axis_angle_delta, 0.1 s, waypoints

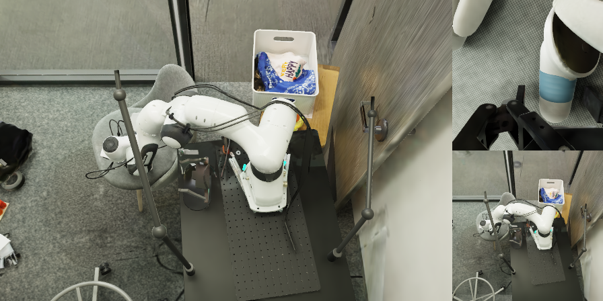R 595 -243 -159, -2 -18 -98, -41 90 -15, 67. Camera 211 587 1629, -4 -43 -90, -100 10 0

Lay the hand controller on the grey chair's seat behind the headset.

position: -0.2 0.1 5.7; rotation: 0.28 0.92 -0.29 0.4; gripper: 6.7
